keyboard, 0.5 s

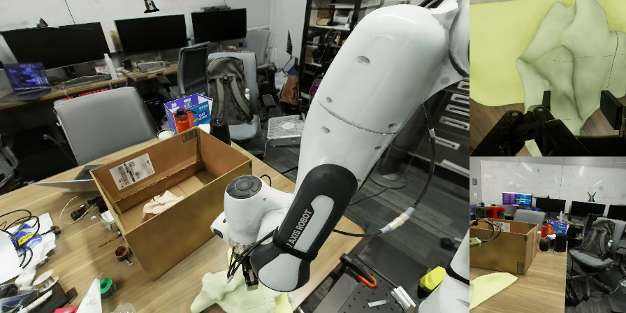R 1 651 322, 0 100 0, 16 0 -99, 52. Camera 761, -3 59 80, 100 6 0

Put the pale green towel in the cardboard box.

> f10 x40
